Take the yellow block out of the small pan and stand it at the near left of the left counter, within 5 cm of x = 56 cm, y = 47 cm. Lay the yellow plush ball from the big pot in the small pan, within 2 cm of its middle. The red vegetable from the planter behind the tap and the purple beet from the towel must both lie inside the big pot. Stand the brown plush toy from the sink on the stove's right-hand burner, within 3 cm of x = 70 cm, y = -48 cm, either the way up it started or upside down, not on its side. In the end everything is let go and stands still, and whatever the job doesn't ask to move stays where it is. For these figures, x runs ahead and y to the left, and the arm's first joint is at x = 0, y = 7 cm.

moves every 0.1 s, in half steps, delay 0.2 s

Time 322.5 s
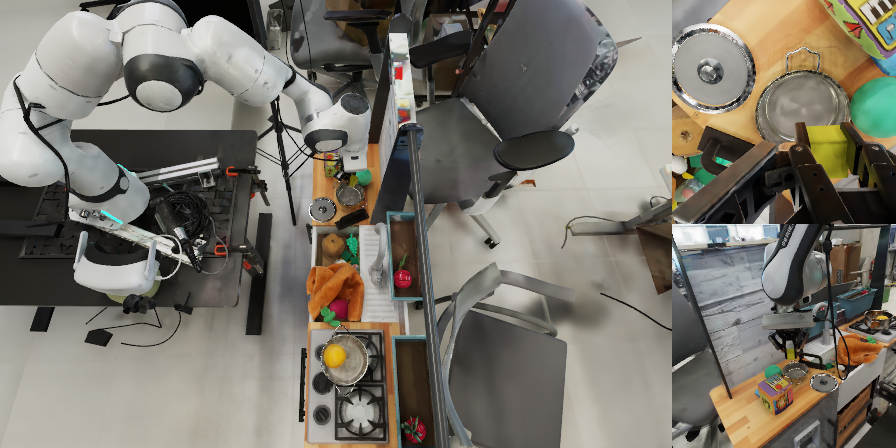C566 R510752398500600500564500577030e420612380

hold
hold
hold
R494496517
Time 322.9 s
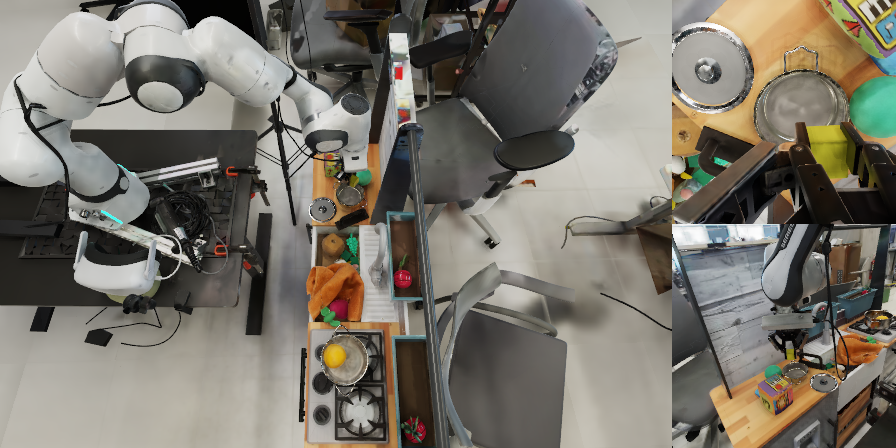C566 R510752398500600500564500577030e420613380

R488494534499498497490
R482490553
R477488566497500495490
R471486573496502494490
R467484571496502494490
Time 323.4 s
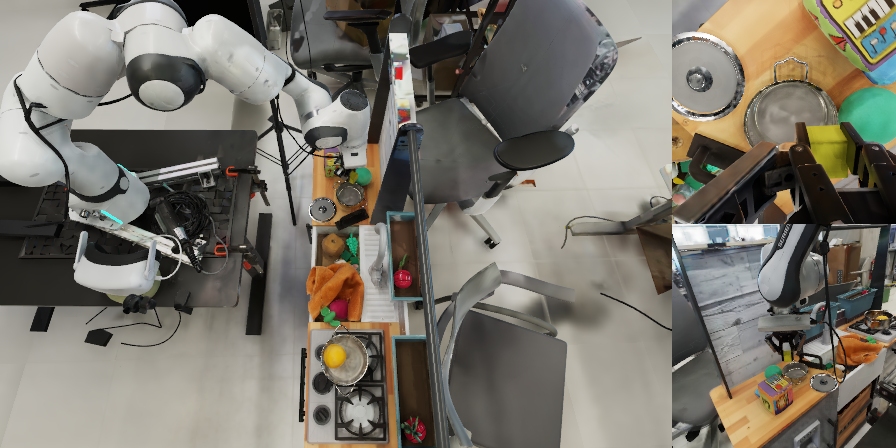C566 R509752403500600501563499578030e420613382

R463484566496502494490
R461482559494502494490
R460480554493502496490
R459476552493502496490
